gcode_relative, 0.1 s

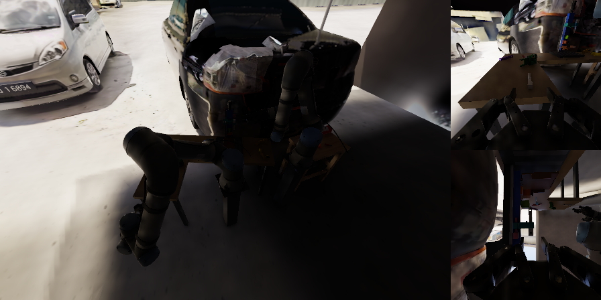R 350 27 777, 37 89 -26, -93 37 -3, 42. L 89 689 535, 84 -46 -28, -48 -88 1, 72. Camera -509 482 1448, 66 -24 -71, -35 -94 0

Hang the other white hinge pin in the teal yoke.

T1 G91 G1 X0.0 Y0.0 Z0.0 A0.0 B0.0 C0.0 S41.8
T2 G91 G1 X9.7 Y-5.0 Z-3.5 A0.0 B0.0 C0.0 S71.9
